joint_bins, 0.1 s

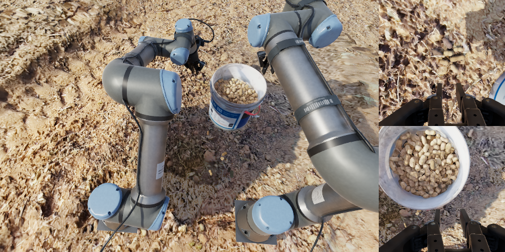R joints -74 -89 -86 -94 90 5, 504 -272 411, 1 0 -100, 18 -98 0, 30. L joints -96 -131 -73 -59 79 12, 741 16 136, 10 -20 -97, -34 -93 16, 21. Camera -125 2 1017, 50 2 -86, 7 -100 2

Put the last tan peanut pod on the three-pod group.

done
